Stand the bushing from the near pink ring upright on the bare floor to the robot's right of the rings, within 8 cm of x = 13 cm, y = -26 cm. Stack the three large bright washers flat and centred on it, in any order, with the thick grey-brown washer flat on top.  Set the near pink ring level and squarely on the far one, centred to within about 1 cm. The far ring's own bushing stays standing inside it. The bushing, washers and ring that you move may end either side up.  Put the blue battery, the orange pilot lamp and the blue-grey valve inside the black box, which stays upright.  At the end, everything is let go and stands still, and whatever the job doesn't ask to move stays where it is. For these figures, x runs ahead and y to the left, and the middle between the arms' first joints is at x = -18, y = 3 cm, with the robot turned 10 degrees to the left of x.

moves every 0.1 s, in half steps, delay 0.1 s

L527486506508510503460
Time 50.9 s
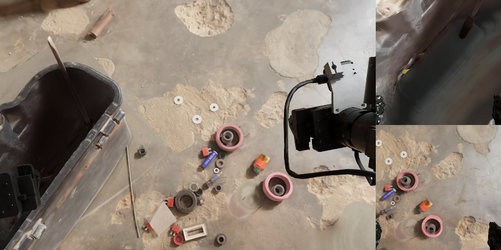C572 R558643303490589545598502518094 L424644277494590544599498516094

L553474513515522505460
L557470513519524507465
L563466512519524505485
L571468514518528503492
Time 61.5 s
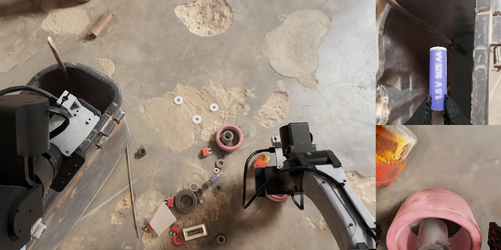C572 R557716283500600500600500504094 L444636294484583554576545453013

R500500498 L452484486500494510490
R501500496 L461490490498494510490
R501500496 L465494490496496510490
R501498496 L469496491497496508490
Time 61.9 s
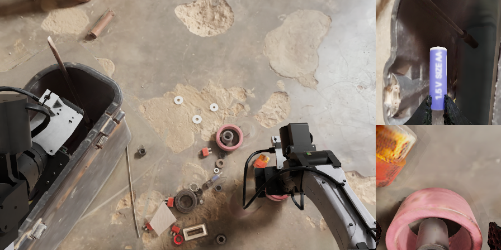C572 R557717282500600500600500504094 L438636293479582553577547456013

L469498491497496508490
R500496498 L471498491497496508490
R500496498 L471500491495498507490
R502496498 L473502492495498507490
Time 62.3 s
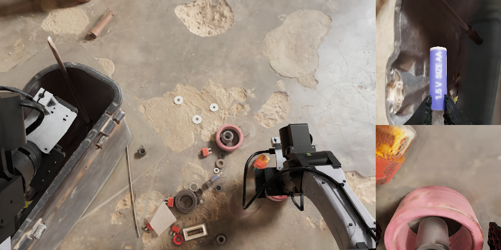C572 R557717282500600500600500504094 L435637294477583551577547458013

R502496498 L477500492497498508490
R502494500 L484496489497500506490
R502494502 L487494490
R502494502 L487494490
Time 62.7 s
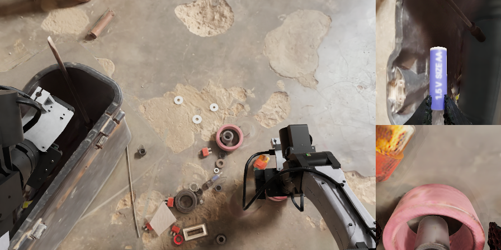C572 R557717281500600499600500504094 L434638294476583550577548458013

R502494502 L487494490
R502494502 L487494490
R502494502 L489494490
L493494491
L497494491
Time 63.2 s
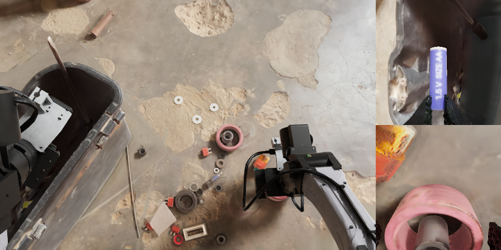C572 R557717282500600500600500504094 L432638294475584549576548457013

L499492494
L499492496
L500490498
L500492498
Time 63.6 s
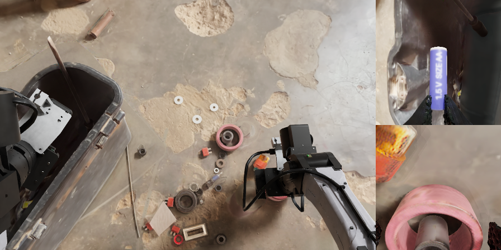C572 R557717282500600501600500504094 L432638293474584548576548456013

L500494498
L500496498
L500496498
L500496498
L500496498
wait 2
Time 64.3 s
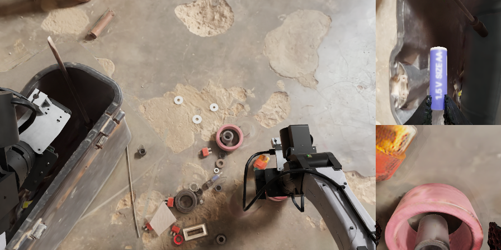C572 R557716282500600500600500504094 L432637293474584549576549457013

hold
hold
hold
R500500500498500500464
R500500500498500500464
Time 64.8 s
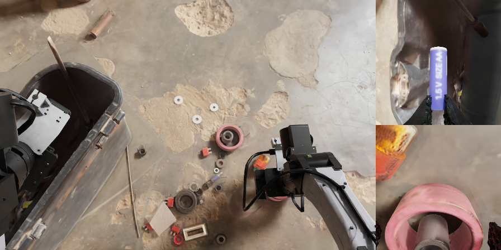C572 R557716281500600500600500504086 L432637293474583549576549457013

R500500502498500500480
R500500502500500500490
R499500504500500500490
R499500504500500500490
R498482498 L485526504492496501490
R497464491 L468552507481494503490
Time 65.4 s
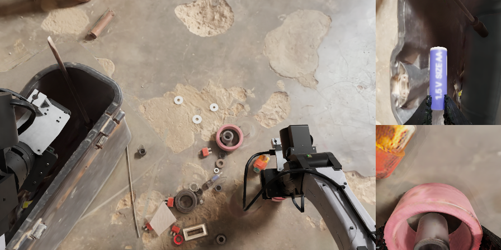C572 R558716281500600499600500504068 L432637292474583549576549457013

R499460492502498500490 L468558507479494503490
R498440498 L472582512471494501490
R498426498 L477598517467496501490
R500430500 L479594517470496499490
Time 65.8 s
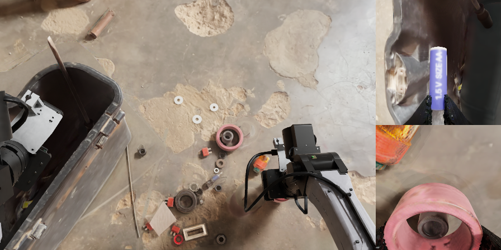C572 R557710280500600500600500504068 L427643292472587541578546457013

R495444503500496500490 L481598517472498499490
R489460504496494499490 L483598517474498500490
R489472506496494499490 L488590514476498500490
R473472530498488500490 L488598514474498500490
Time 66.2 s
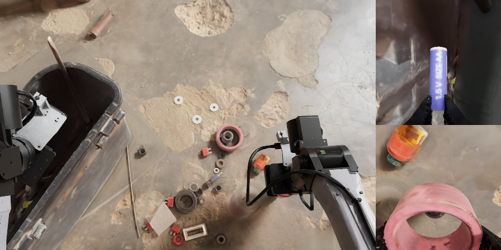C572 R557702282500600501600500506068 L425655292472592529580539454013

R460478546496482499490 L488602514474498498490
R457482550496482499490 L488596510478498498490
R453488555498484500490 L492596509478500498490
R449492554498484500490 L495594507480500499490
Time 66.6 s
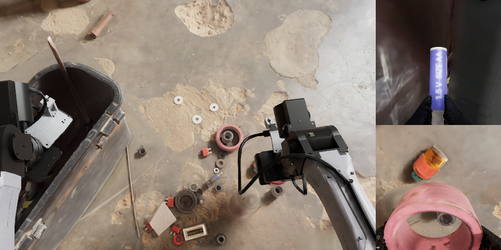C572 R551698289500600501599500514068 L423667293473594519581533451013

R444494558498484500490 L497594506480500499490
R441500563500486500490 L497598504478502498490
R441504565500490500490 L500598502480502499490
R446506558498492500490 L500590500482502499490
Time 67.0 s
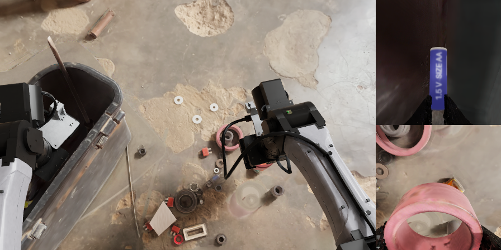C572 R543697299500600501597500524068 L423677294474596512581529449013

R446512558498494500490 L501588496482502499490
R451516553498496500490 L501582496484502499490
R461514538 L501568496484502499490
R467520531498500500490 L503564494484502499490
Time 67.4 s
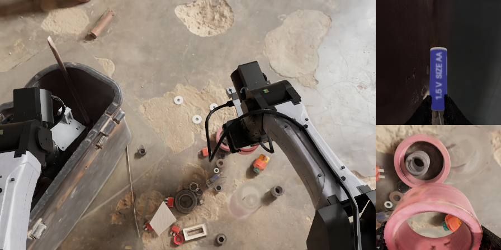C572 R535698308500600501596500529068 L423687294474596508581526448013

R469520529500500500490 L503562492486502500490
R473518526 L504558488486502500490
R476524522 L504558487484504501490
R480526523 L506554489484504501490
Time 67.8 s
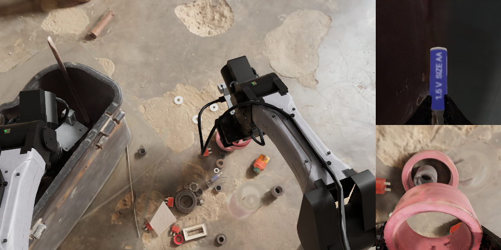C572 R532700311500600499595500531068 L423691295474596507581525447013

R480524523 L506552487484504499490
R482524525 L507552485484502499490
R482522525506502501490 L507550483484502499490
R484522526508502501490 L507548483484502499490
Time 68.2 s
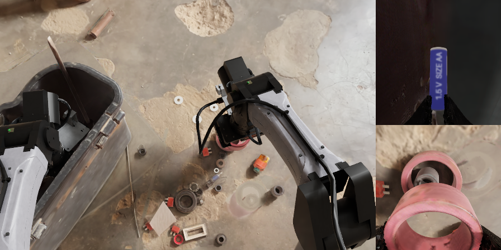C572 R531703312501600497595500531068 L423694295474596506581525447013

R484524524506502501490 L507548483484504499490
R484526522506502501490 L507548483484504499490
R487526518 L507548481484504499490
R487526518 L507548481484504499490
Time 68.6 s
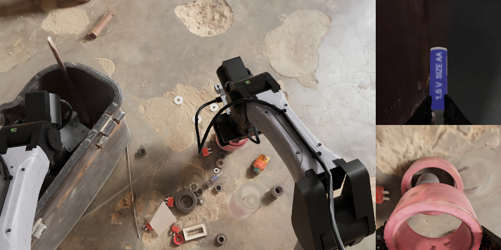C572 R530704313501600498595500531068 L423696295474596505581525447013

R490524515 L507542481486504500490
R490522513 L507540483486504500490
R490520511 L507536483486504500490
R491520509 L507534483486504500490
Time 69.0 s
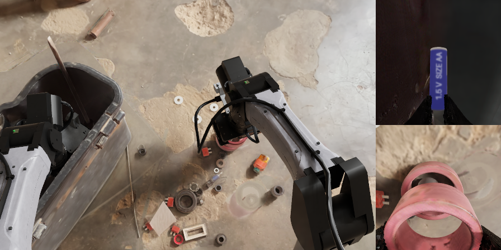C572 R530705314500600499595500531068 L423697295474596505581525447013

R491520509 L507534481484504499490
R491520509 L507534481484504499490
R493518507 L507530483486504500490
R497512504 L506518489492502501490
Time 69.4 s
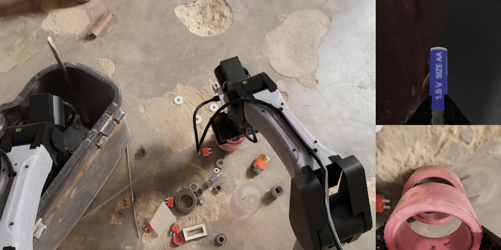C572 R529706315500600500595500531068 L423700294474597502581523446013

R500508500 L505506495
R502504498
R502502498
hold
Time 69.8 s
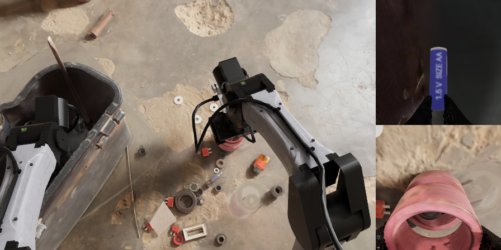C572 R529707315500600500595500530068 L424702293474597500580521444013

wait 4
L500498500500500500515
L500498500500500500515
L500498500500500500513
hold
hold
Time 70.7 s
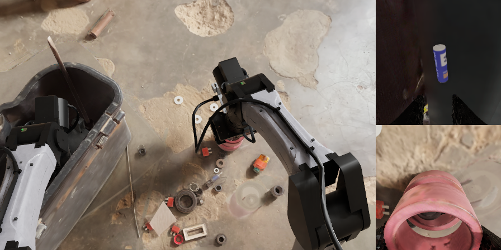C572 R529707315500600500595500530068 L424702293474597500580521444027

hold
L497468504504500501500
L493438505508498501500
L491418507512498500500
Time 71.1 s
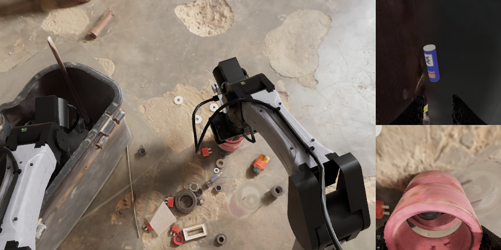C572 R529707315500600500595500530068 L424701293474597500580521444027

L491394507516498501500
L492382501518498501500
L493380495518498501500
L495382491518498501500
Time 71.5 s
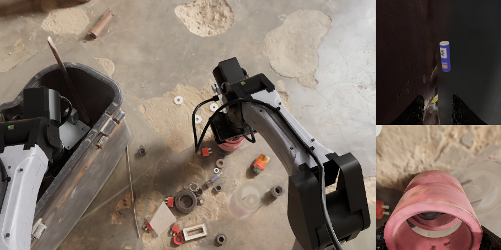C572 R529707315500600500595500530068 L423687296473596508580527446027

L496386487518498501500
L498386488518498501500
L502386486520500501500
L507386485522502502500
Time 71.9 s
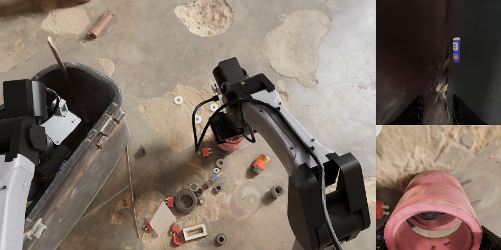C572 R529707315500600500595500530068 L423674296472595516580532449027

L509386481524502502500
L515386482526504500526
L521386483528506501526
L525388486530508501514
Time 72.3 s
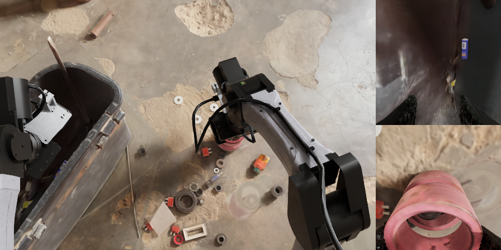C572 R529707315500600500595500530068 L424660295470592526579539452046

L533392483528510501500
L541394484531512499500
L533422485523510498500
R500508498 L543434483521510495500
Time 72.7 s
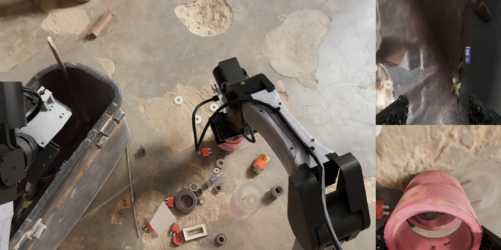C572 R529707315500600500595500530068 L429646294471588538576545453053

R501514496 L555440483521512493500
R500518498 L578444482524518492500
R498518502 L584444479526518488500
R494514509 L578452478525514486500
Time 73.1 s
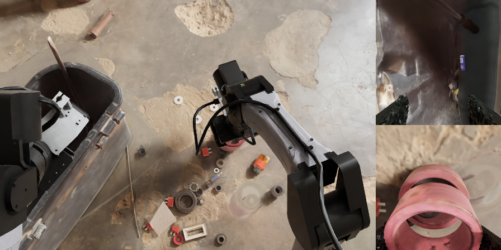C572 R530709313502600497595499530068 L440640292477585548570548448053

R494510513506500503490 L551466486518508489500
R493506515508500503490 L544482491510506487500
R493506517508500503490 L541490495508504489500
R493504515508500503490 L544492493506506489500
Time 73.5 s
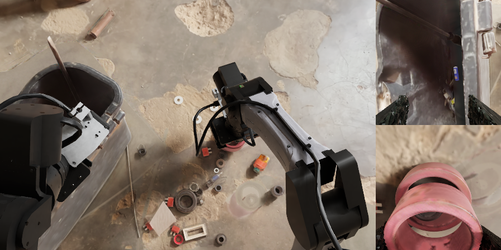C572 R530710313502600497595499530068 L448637290482583553568549446053

R493504517508500503490 L540492492506504489500
R492504515508500503490 L530492493506502489500
R493504515508500503490 L526492492506502491500
R493504515508500503490 L522492491506502491500
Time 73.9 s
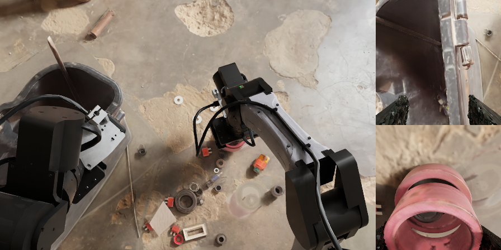C572 R530711313502600497595499530068 L454637290486583554567548443053

R493502515508500503490 L522488491506502491500
R492502515508500503490 L522488491506502491500
R493502515506500503490 L522486491508502491500
R494500513506500503490 L515486492508500491500
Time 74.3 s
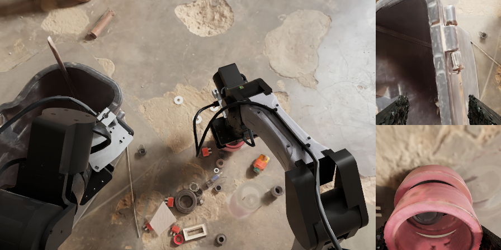C572 R530711313501600498595499530068 L457637289488583554566547441053

R494500509 L507486493506498491500
R495500507 L503486494508498491500
R497500506 L503486494507498493500
R497500506 L503486494507498493500
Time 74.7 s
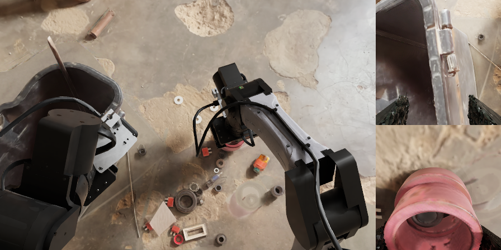C572 R530711313501600498595499530068 L458638289489584554566547441053

R497500506 L503484494508498491500
R497500506 L503486496505498493500
R497500506 L502490498505500495500
R497500504 L504496503
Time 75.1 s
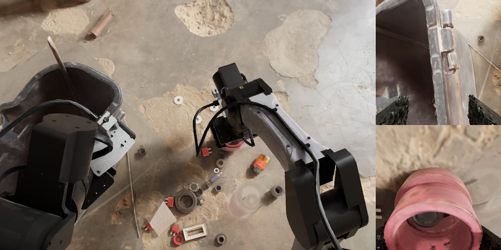C572 R530711313501600498595499530068 L458636288490583555567547443053

R497500504 L503498505
R497500504 L501498504
R497500504 L501498504
R497500504 L501498504
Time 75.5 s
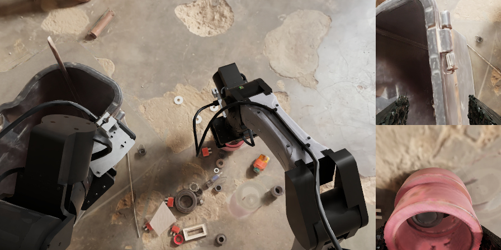C572 R530711314501600498595499530068 L458636288491583556568546443053

R497500504 L501498504
R497500504
hold
hold
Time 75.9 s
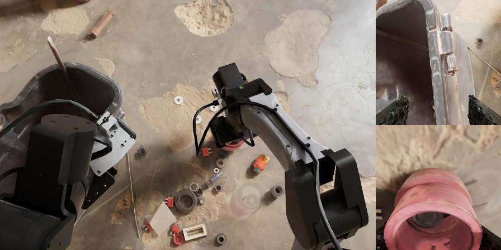C572 R529711314501600499595499530068 L458636288491582556568546443053

hold
R501500496
R501498494
R503498494498500500520
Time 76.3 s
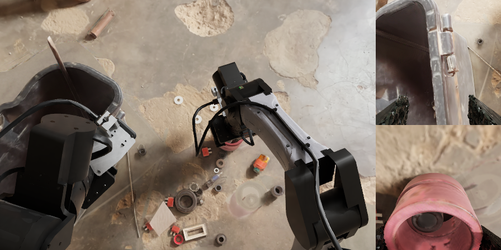C572 R529711315500600500595499530068 L458636289491582556568546443053

R501498494498500500520
R501500494496500499514
R504500490
R504500490
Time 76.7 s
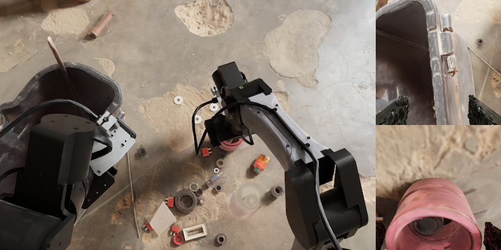C572 R529712316500600502595500530087 L458636289491582556568546443053

R504498490
R503464492
R503430494498500498500
R510422487
R518426479
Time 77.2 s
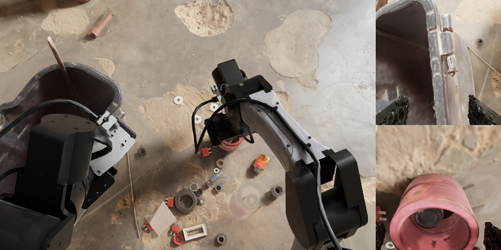C572 R529708316500600500595500530087 L458636289491582556568546443053

R537438449500504500500
R551440433502508500500
R554452430500508500500
R561466427498510500500
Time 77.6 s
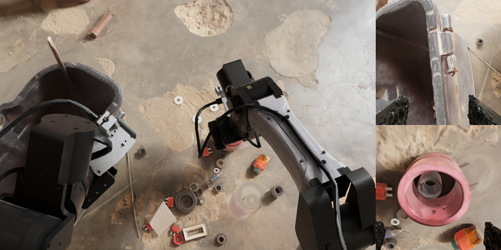C572 R531701310500600501595500530087 L458636289491582556568546443053

R564478427500512500500
R565484423498512500500
R565486425502512500500
R562488429504512501500
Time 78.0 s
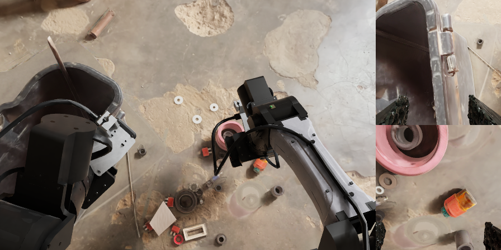C572 R540700299501600499597500523087 L458636289491582556568546443053

R560496429502512500500
R558504432504514501470
R557512434504516501470
R550514443504514501484
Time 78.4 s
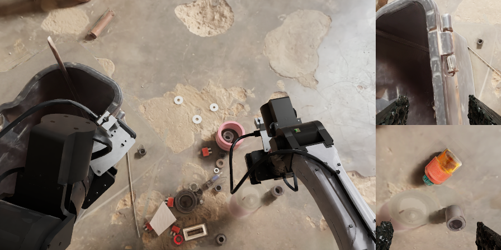C572 R549701287501600497599500515066 L458636289491582556568546443053

R541520460506512501500
R535528473508510501500
R525538486510508502500
R516538501512504500500
